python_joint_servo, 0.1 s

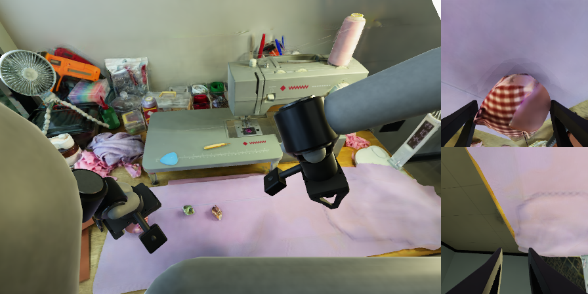R joints -94 34 -101 -125 25 86 -58, 299 -167 151, -17 -47 -86, 98 -11 -13, 25. L joints -61 83 -98 -128 -49 12 -51, 318 271 30, 17 18 -97, -70 71 1, 70. Torso joints 560. Base. Camera 65 60 545, 70 0 -72, 0 -100 0
right.servo_j([-1.641, 0.600, -1.768, -2.190, 0.431, 1.508, -1.008])
right.gripper.move(0.025)
left.servo_j([-1.058, 1.443, -1.704, -2.230, -0.860, 0.211, -0.893])
left.gripper.move(0.070)
torso.move(0.560)
base.move(0.000, 0.000, 0.000)

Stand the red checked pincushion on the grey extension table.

right.gripper.move(0.026)
left.servo_j([-1.058, 1.443, -1.704, -2.229, -0.860, 0.211, -0.893])
left.gripper.move(0.055)
